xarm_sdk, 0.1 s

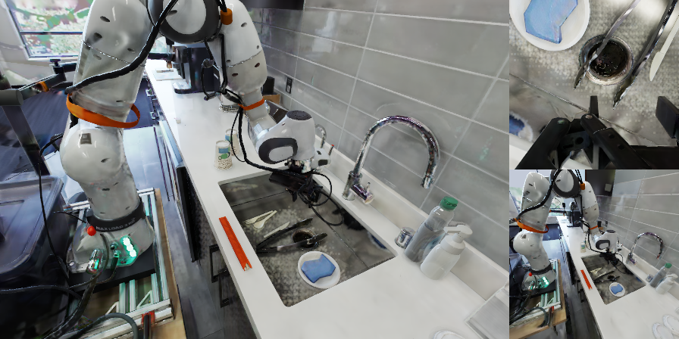R 570 -41 213, 20 -2 -98, -48 87 -12, 61. Camera 127 -585 811, 34 75 -57, 92 -38 5
arm.set_servo_cartesian([570.3, -40.7, 213.4, -173.0, 9.3, -149.8])
arm.set_gripper_position(580)

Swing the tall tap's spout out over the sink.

arm.set_servo_cartesian([581.6, -68.6, 289.4, -169.3, 8.1, -135.8])
arm.set_gripper_position(576)
